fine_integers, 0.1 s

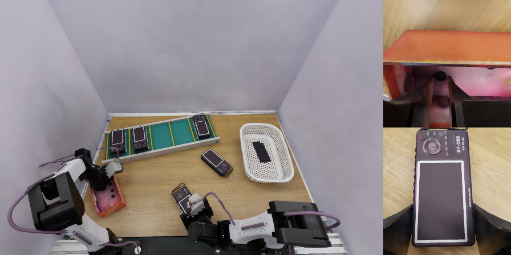R 136 -16 34, 75 44 -49, 52 -85 3, 76. L 276 414 19, 12 -22 -97, -86 -51 1, 18. Camera -66 -8 887, 62 -3 -78, -5 -100 -1
13553,-1639,3384,-24130,-6992,-14263,7601,27625,41388,1873,26031,-14727,3282,1824

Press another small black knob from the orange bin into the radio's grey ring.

13553,-1639,3385,-24120,-6999,-14271,6084,27394,41252,2046,26005,-14733,3219,0
